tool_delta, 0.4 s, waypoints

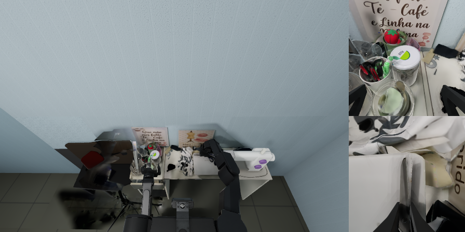R 196 1212 612, -23 97 3, 9 -1 100, 14. L -215 1124 487, 1 38 93, 100 -2 -1, 99. Camera 1292, -3 74 67, 100 3 0

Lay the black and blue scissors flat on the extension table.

R501499504501498500486
